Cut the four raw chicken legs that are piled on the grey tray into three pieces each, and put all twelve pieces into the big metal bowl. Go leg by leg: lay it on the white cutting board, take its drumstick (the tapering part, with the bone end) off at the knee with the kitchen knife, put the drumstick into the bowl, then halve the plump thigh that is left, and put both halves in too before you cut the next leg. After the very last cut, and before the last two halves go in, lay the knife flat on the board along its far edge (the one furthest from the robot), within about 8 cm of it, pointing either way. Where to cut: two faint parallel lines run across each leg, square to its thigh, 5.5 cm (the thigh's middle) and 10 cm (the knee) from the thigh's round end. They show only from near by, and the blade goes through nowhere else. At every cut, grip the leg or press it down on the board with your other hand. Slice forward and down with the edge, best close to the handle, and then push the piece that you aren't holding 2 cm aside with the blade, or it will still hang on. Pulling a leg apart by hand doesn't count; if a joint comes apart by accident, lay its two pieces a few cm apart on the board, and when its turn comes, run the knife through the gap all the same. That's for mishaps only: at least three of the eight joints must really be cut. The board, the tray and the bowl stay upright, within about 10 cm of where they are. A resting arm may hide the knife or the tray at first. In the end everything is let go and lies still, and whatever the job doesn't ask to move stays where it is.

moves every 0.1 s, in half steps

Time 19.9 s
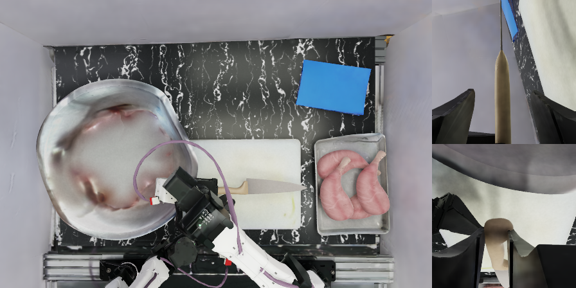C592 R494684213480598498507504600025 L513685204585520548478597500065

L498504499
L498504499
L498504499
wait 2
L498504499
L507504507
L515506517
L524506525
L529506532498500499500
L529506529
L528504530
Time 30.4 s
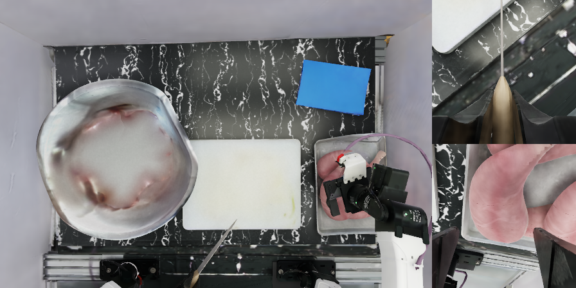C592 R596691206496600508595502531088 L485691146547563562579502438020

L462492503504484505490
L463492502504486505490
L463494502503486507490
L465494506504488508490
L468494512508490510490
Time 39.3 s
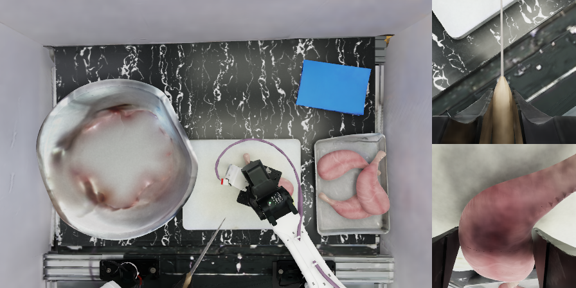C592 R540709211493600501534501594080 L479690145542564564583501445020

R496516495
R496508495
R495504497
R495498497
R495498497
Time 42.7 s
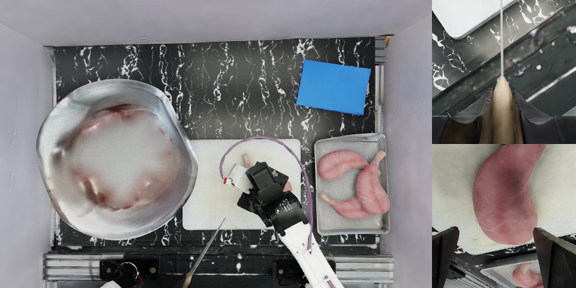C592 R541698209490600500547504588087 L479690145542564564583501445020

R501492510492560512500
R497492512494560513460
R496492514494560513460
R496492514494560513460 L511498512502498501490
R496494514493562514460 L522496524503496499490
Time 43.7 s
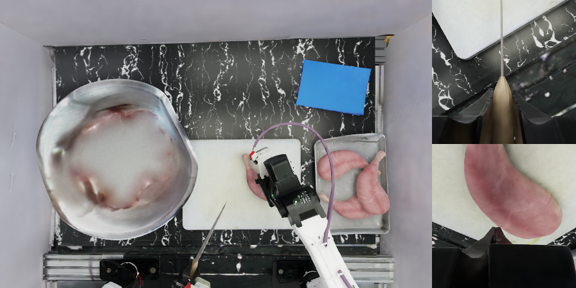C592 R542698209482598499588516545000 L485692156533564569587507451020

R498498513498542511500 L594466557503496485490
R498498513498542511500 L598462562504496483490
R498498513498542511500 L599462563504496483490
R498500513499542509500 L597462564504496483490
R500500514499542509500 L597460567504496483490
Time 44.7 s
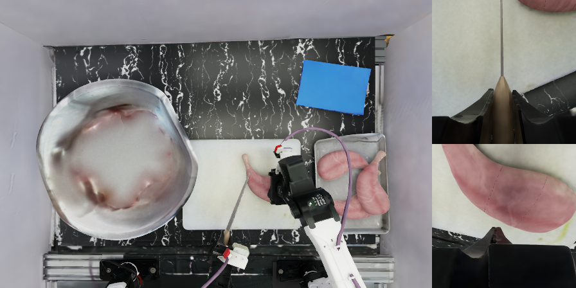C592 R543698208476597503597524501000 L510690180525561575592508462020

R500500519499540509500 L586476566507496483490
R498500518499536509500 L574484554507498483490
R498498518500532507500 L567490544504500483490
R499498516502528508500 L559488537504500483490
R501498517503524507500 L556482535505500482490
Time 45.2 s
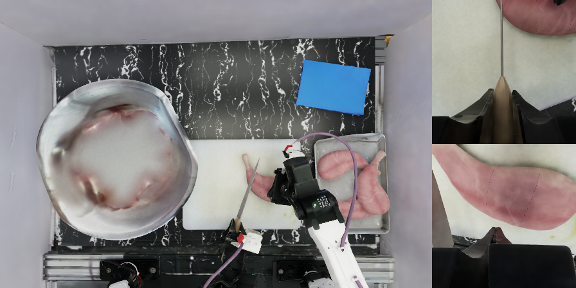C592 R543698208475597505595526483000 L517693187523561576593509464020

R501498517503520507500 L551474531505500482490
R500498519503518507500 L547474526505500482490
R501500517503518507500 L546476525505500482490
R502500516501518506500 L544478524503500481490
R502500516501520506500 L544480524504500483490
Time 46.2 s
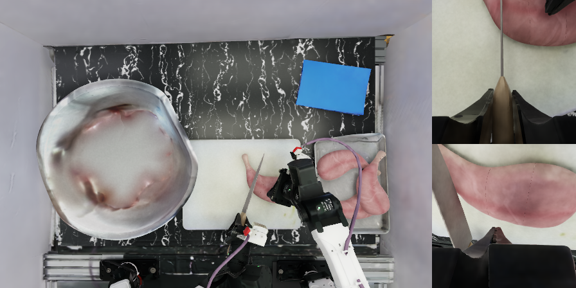C592 R543698209473596508591528469000 L521696190524560576593508464020

R502500516503506502500 L532470517504500483490
R503500514 L531470518504500483490
R501500510 L528472516503500485490
R500500507 L519478510502500489490
R498500503 L509490504502502494490
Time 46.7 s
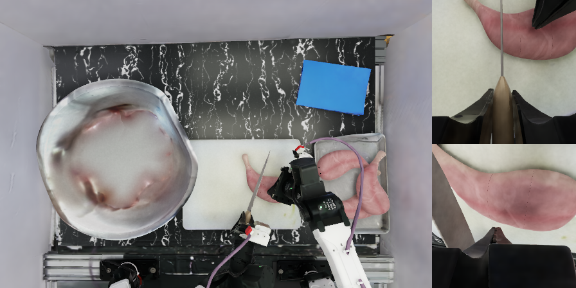C592 R543698210473596510590529467000 L525693193528557577594502465020

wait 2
L495506497
L493506496
L493506496
L492506497
L492506497
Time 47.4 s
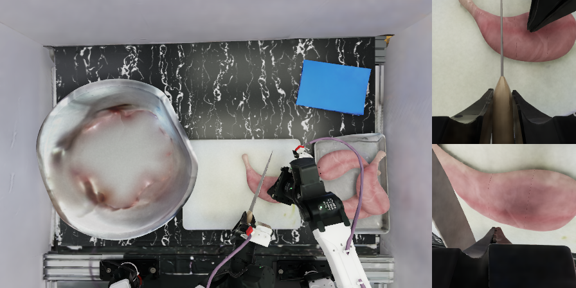C592 R543698210473596510590529467000 L526692193529556577593501464020

L495506497
L497502498
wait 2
R507512500500494500500 L509500497500498500490
R513522499500492500500 L519502496500496500490
R514524497500490500500 L521502494
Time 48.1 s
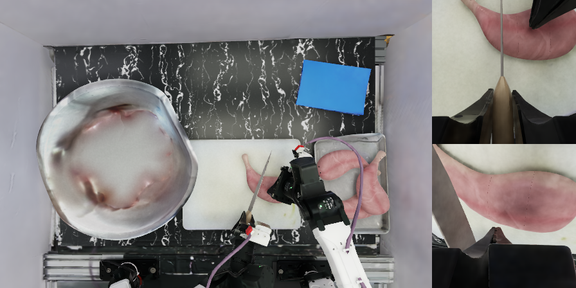C592 R543698211472596510590529468000 L526693193528557577593502464020

R514528497500492500500 L526504498500492500490
R512532493500494500500 L528502497500492500490
R509536489 L528498497501492498490
R509534487 L522496500503492499490
R508532488 L512494501503492499490
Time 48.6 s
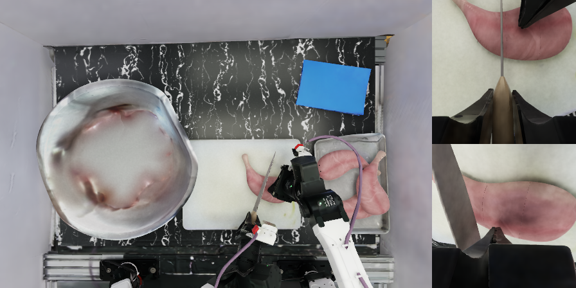C592 R544701212472595510590530469000 L530695192528558576594501465020

R507532490 L506492502504492501490
R507536490 L505492503504492501490
R508532488 L505492503504492501490
R508526488 L507492504504494501490
R508520488 L505492503504494501490
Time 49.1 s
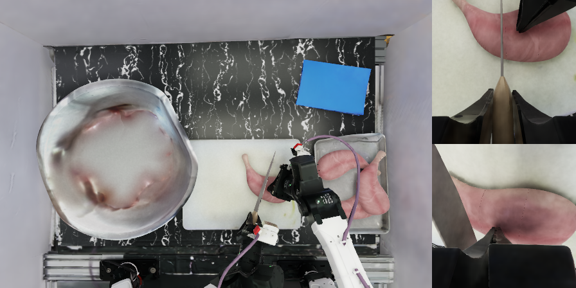C592 R544703212472595510590530469000 L531694192526558577594502467020

R508520488 L501496503
R508520488
R508520488
R506518487498496496500
R506518487496496495500
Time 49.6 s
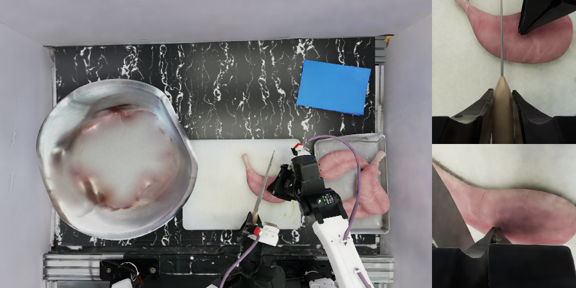C592 R544703212470595510590532470000 L530694192524557578595503468020

R506518487496496495500
R506518487497496493500
R508518488497496493500
R508518488497496493500
R506518487496496495500
R506518487496498495500
R506518487496498495500
R508518488497498493500 L505500496
R508518488497498493500 L507500493496500499490
R508518488497498493500 L506500494
R506518487496498495500 L503502492
R506518487496498495500 L500512493
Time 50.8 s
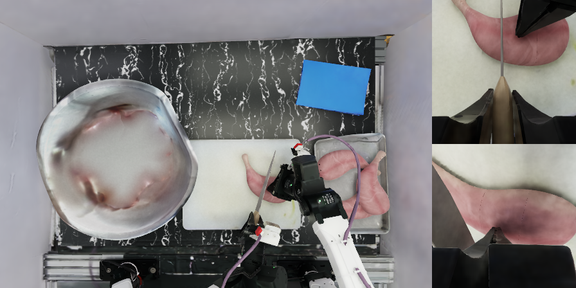C592 R544703212469595510590532470000 L531693192524557578595502469020

R506518487496498495500 L499524494
R508518488497498493500 L501530496
R508518488497498493500 L501536496
R508518488497498493500 L502538501
R506518487496498495500 L500540507
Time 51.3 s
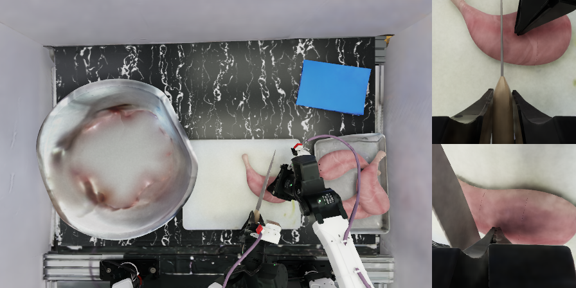C592 R544703212469595510590532470000 L532696192524557578595502469020

R506518487496498495500 L498542511
R506518487496498495500 L497544512
R508518488497498493500 L495536511
R508518488497498493500 L494534513
R508518488497498493500 L495534511
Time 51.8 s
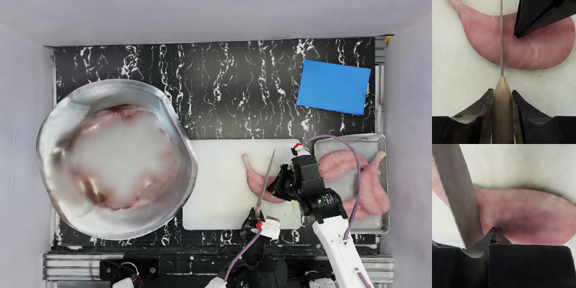C592 R544703212469595510590532470000 L533699194524557579595502470020

R506518487496498495500 L494536508496504502490
R506518487496498495500 L495538511496504502490
R506518487496498495500 L495542511494504501490
R508518488497498493500 L496546514494504501490
R508518488497498493500 L497544512496502499490
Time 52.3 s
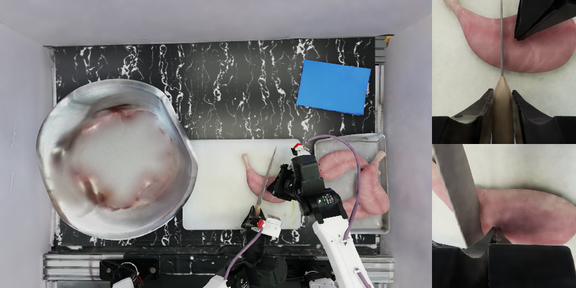C592 R544703212469595510590532470000 L533700195524556579595504469020

R508518488497498493500 L495544511494502498490
R506518487496498495500 L494542508494502498490
R506518487496498495500 L494540508491502499490
R506518487496498495500 L494540506491502499490
R508518488497498493500 L494540506491502499490
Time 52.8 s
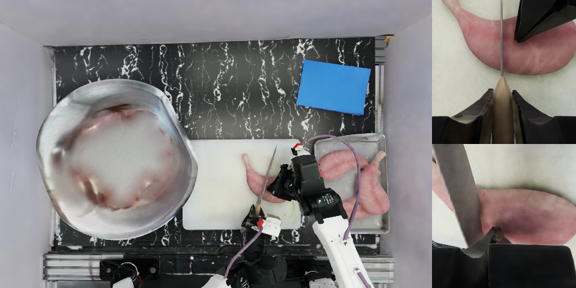C592 R544703212469595510590532470000 L533700196524555580595503469020

R508518488497498493500 L494538506493502500490
R508518488497498493500 L493538503492502502490
R506518487496498495500 L493538503492502502490
R506518487496498495500 L493536503492502502490
R506518487496498495500 L494536501492502502490
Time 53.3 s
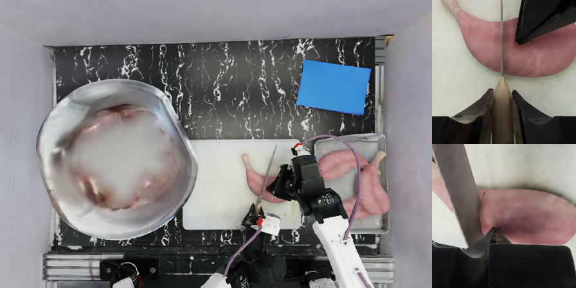C592 R544703212469595510590532470000 L534701197525554580595502469020

R506518487497498493500 L493534500492502502490
R506518487497498493500 L492530497492502504490
R506518487496498495500 L493518493495502504490
R506518487496498495500 L491504489497502505490
R506518487496498495500 L491504489497502505490
R506518487497498493500 L491504489497502505490
R506518487497498493500 L489504491
R506518487497498493500 L489502491
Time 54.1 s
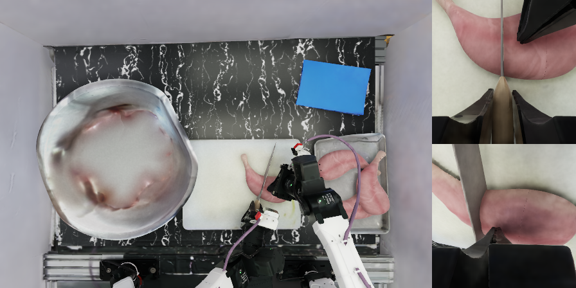C592 R544703212469595510590532470000 L534705198525556579595500469020

R506518487496498495500 L489504491
R506518487496498495500 L491502492498502506490
R506518487496498495500 L491504492498502506490
R506518487497498493500 L490504493498502506490
R506518487497498493500 L491502496
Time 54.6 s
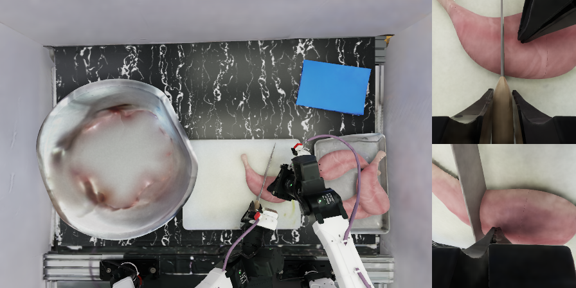C592 R544703212469595510590532470000 L533705198526556578595499469020

R506518487497498493500 L492502497
R506518487496498495500 L494502498
R506518487496498495500 L496502499
R506518487496498495500 L496502499
R506518487497498493500 L496502499
R506518487497498493500 L496502499
R506518487497498493500 L497502501
R506518487496498495500
R506518487496498495500
R506518487496498495500
R506518487497498493500
R506518487497498493500
R506518487497498493500 L493492500
R506518487496498495500 L489484502503502502490
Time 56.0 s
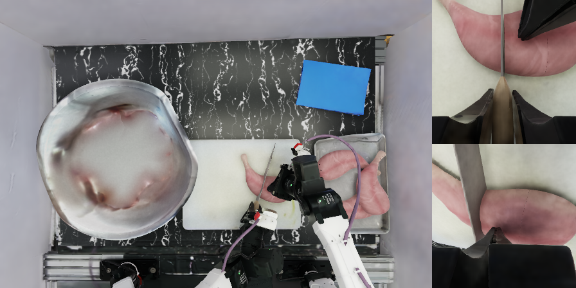C592 R544703212469595510590532470000 L533705197526558578595500468020

R506518487496498495500 L482482505
R506518487496498495500 L477482509
R506518487497498493500 L478482512
R506518487497498493500 L486482517506496494490
R507518486497498493500 L488480521507496493490
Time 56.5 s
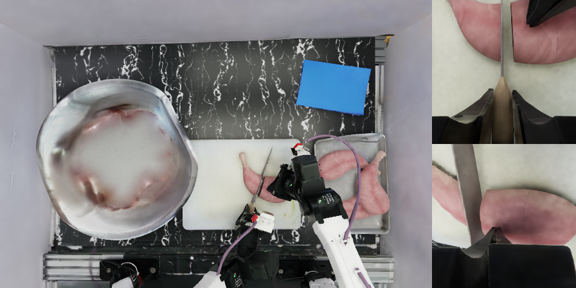C592 R544703212469594510590533470000 L529705195526560576594504465020

R507518486496498492500 L491480525507494490490
R507518486496498492500 L487480527507494490490
R507518486496498492500 L491478528507494490490
R509518487497498493500 L496480528507494490490
R509518487497498493500 L501480527508492488490
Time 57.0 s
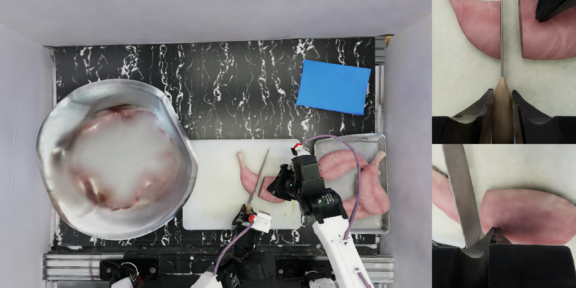C592 R544703212469594511590533470000 L526705195525560576593505465020

R507518486496498492500 L504480527506492487490
R506518487496498492500 L504480527506492487490
R507518486496498492500 L504480527506492487490
R509518487496498492500 L505480525506492487490
R509518487496498492500 L507482522508494488490
R509518487497498493500 L511482517508496488490
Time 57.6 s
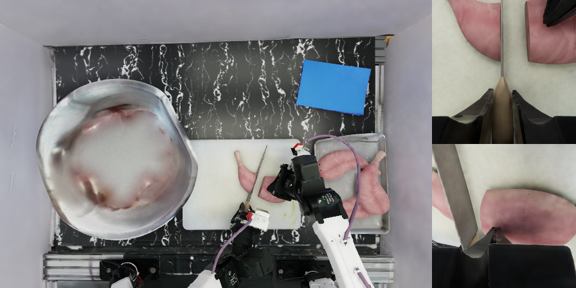C592 R544703212469594511590533470000 L525705197524560576594505466020

R507518486496498492500 L513482513508496488490
R506518487497498493500 L513482513507496490490
R507518486496498492500 L512482511506498492490
R507518486496498492500 L514482507506498492490
R509518487496498492500 L517482504506500492490
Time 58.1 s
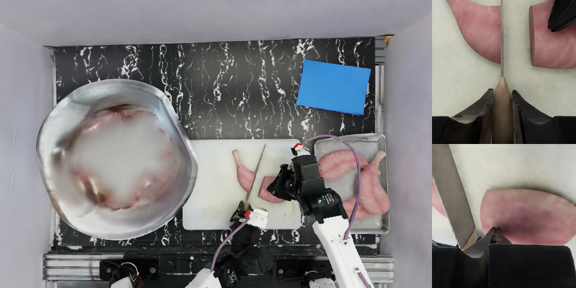C592 R544703212469594511590533470000 L525705198524559577594504467020

R509518487496498492500 L516482501506500492490
R509518487496498492500 L516484501504500493490
R507518486496498492500 L514486500502500494490
R507518486496498492500 L511490498
R507518486496498492500 L511490498
R507518486496498492500 L511490498
R509518487497498493500 L510490499
R509518487496498492500 L509492501
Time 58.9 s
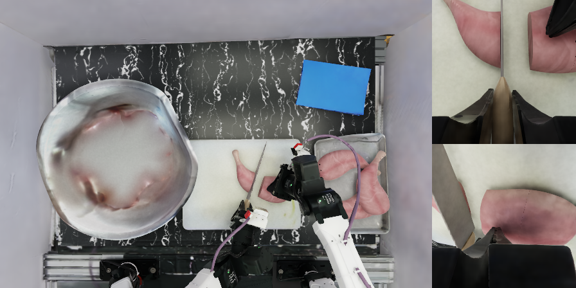C592 R544703212469594511590533470000 L525704199524558578595503468020

R509518487496498492500 L507492500
R506518487497498493500 L504494501
R507518486496498492500
R507518486496498492500
R507518486496498492500
R509518487496498492500
R509518487496498492500 L506480492
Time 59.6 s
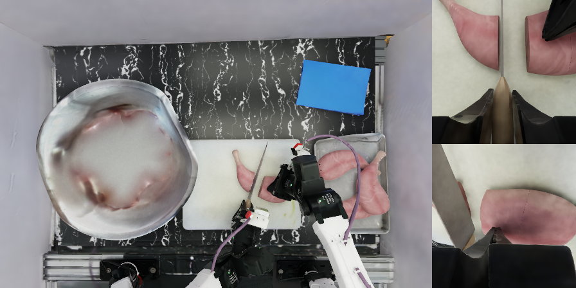C592 R544703212469594511590533470000 L526703199525557578595502468020

R509518487496498492500 L510462485
R507518486496498492500 L502438468
R507518486496498492500 L489426452
R507518486496498492500 L474422445
R509518487496498492500 L460428437
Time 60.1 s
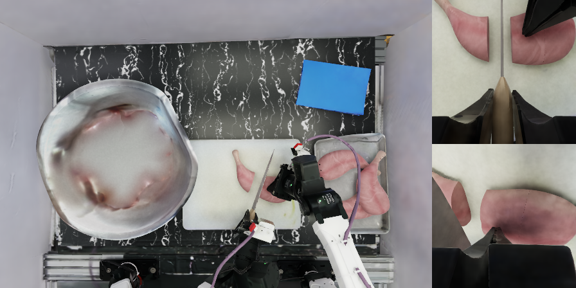C592 R544703212469594511590533470000 L528692193528557577594500466020

R509518487496498492500 L450442434502496504490
R509518487497498493500 L440460427503494507490
R507518486496498492500 L428480424501496510490
R507518486496498492500 L415500425501498513490
R507518486496498492500 L403518429499500516490
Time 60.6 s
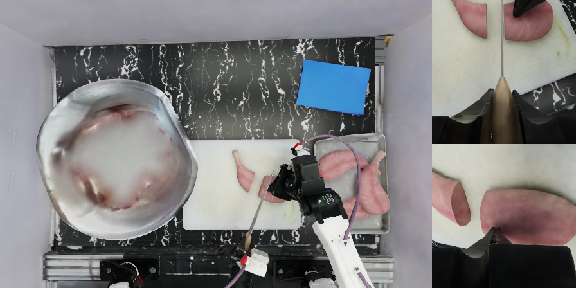C592 R544703212469594511590533470000 L523682178532556576593496464020

R509504487496498492500 L397528434499502516490
R509490487496498492500 L398530440499504516490
R507476486496498492500 L398532444500506514490
R506476487496498492500 L421528464500504514490
R503466492500496493500 L421530467500504514490
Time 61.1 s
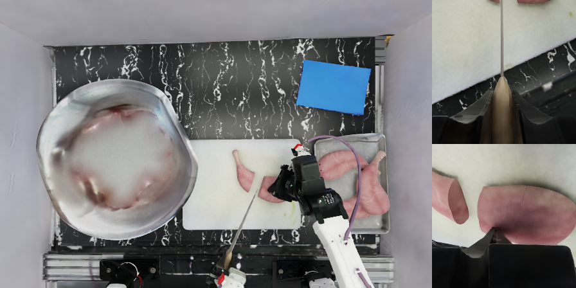C592 R545703211470595509590531470000 L510683166535558573591496459020

R498456499504494493500 L419532463500506514490
R494448506511492495500 L403540450499510516490
R496452507511492495500 L420534461502508516490
R489460505516488494540 L422532463500506514490
R484464506522482493540 L419536463502506516490
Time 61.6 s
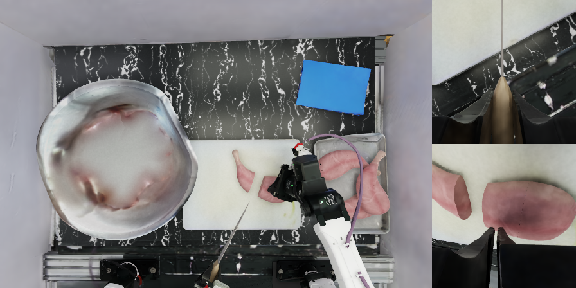C592 R544700211471595509591530472022 L500683157541560569588495453020

R479466510530476491540 L403546455500508519490
R482470512526480493540 L416540468502506518490
R482476517532478492540 L415534473503504517490
R481484518533478490529 L413538471505504518490
R482486517533478490507 L412542473506504521490
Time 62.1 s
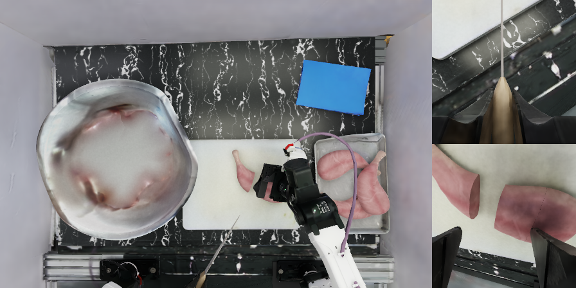C592 R540699213473595518595530488082 L490686147546563563584493446020

R474484521537474491500 L420538480506504521490
R472484527543470490500 L430534497509500518490
R467484531548466489500 L442532507509496518490
R463482533553464489500 L452530514512496518490
R463480538554464490500 L461526520512496518490
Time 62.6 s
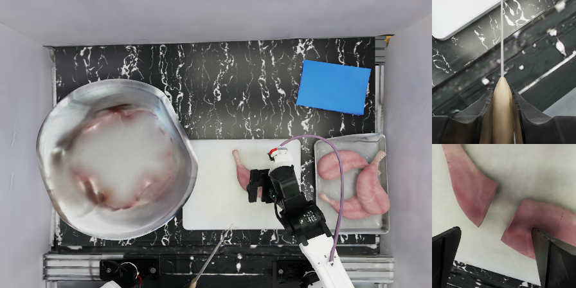C592 R535700215473591530596525511083 L484687143547565560582493444020

R461480544556464492500 L467524521513496516490
R459480547556464492500 L467524521513498516490
R457480546556464492500 L470524521513498516490
R469474539545474494500 L471522519512498515490
R472468539544478495500 L481512514509500511490
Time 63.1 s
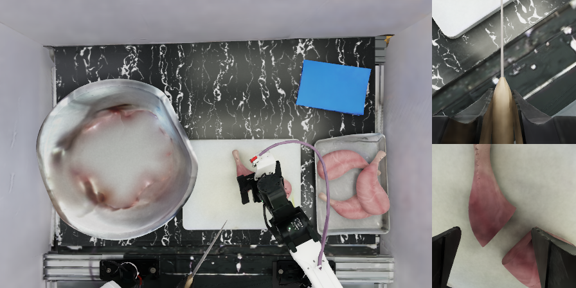C592 R529702219469585543592516535083 L480689145543565563583499445020

R475464538541480496500 L490506508506500506490
R473468533539480495500 L498504503
R475470527535482497500
R476468525533484498500
R476470525533484498500
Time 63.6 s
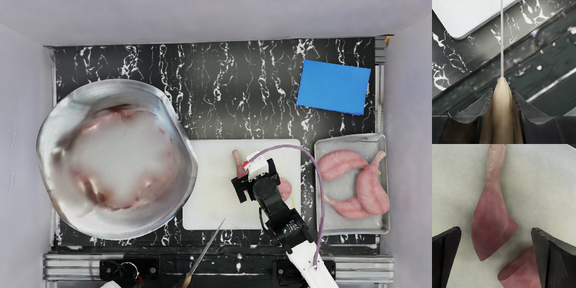C592 R526702222466579551588508547083 L479690145541564565584501445020

R476468525534484499500
R477468523530486498500
R483468518524492499500
R486464517521496502500
R488466514518498502500
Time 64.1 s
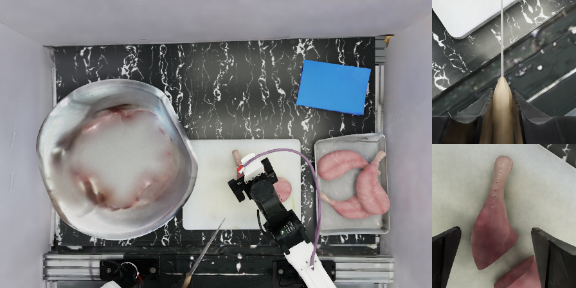C592 R524702224463575554585503553083 L479690145541564565584502445020

R489468512515498503500
R492470509513500502500
R493474507512500503500
R496480507509500501500
R499490504
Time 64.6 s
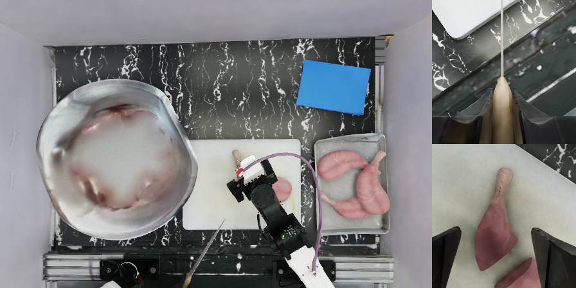C592 R523698225462571559584501554083 L479690145542564565583502445020

hold
hold
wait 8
R491512503
R486520507
R486534507
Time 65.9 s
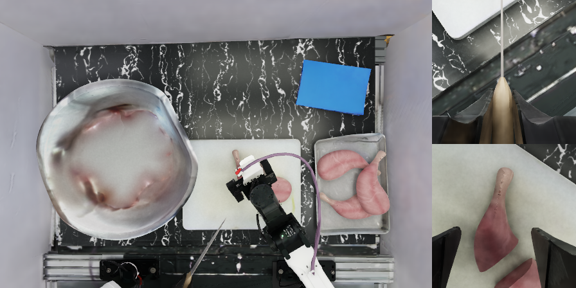C592 R523699225463572558584500554083 L480690145542564565583501445020

R489542509
R492540512
R496544507503504502500
R499546502
R500544500
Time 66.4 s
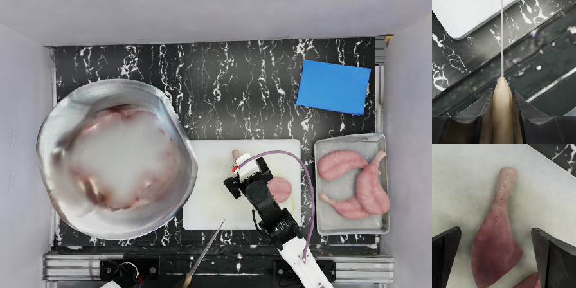C592 R522706226463572558584500554083 L480690145542564565583501445020

R501534503
R499528504
R501520503
R502518501
R504516498499504502460
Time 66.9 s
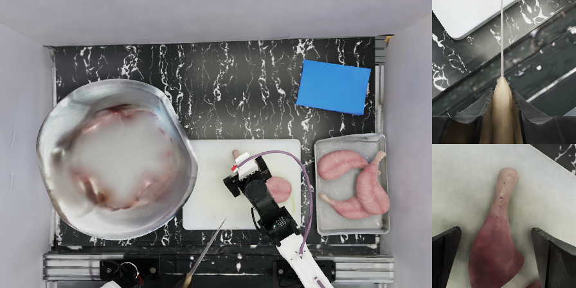C592 R521708227462571559584500554078 L480690145542564565583501445020

R504516498499504502460
R505516496497504501460
R505516496497504501460
R505516496497504501460
R506516494497504501460
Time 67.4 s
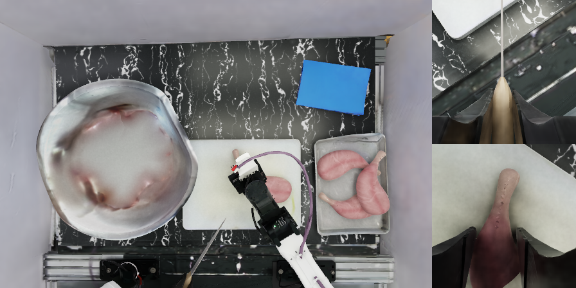C592 R521708227462570561584500554048 L480690145542564565583501445020

R504516493
R503494492496500499490
R503474492
R494432494497494501490
R485390497501492503490
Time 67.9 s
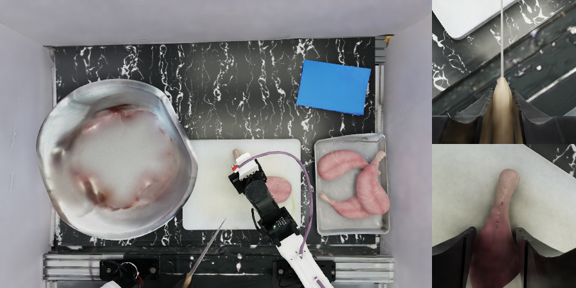C592 R521707226463571560585500553048 L480690145542564565583501445020

R456356509506488506490
R453364517512488511490
R430358526517484514490
R421368522514484514490
R407358527514482514490
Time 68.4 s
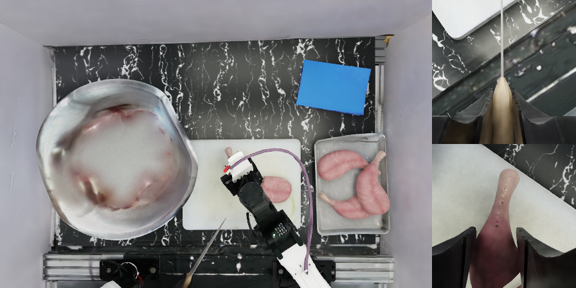C592 R513689230458567561582500557048 L480690145542564565583501445020

R420380526514486514490
R416396526513486513490
R412414524509486511490
R398424531509486511490
R391422534514486514490
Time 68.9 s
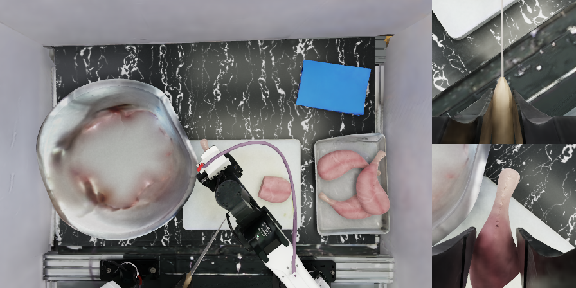C592 R495676236449560561577500564048 L480690145542564565583501445020

R401428530514486514490
R432440522511490512490
R430446526513492513490
R425450527514492514490
R405448535515490517490
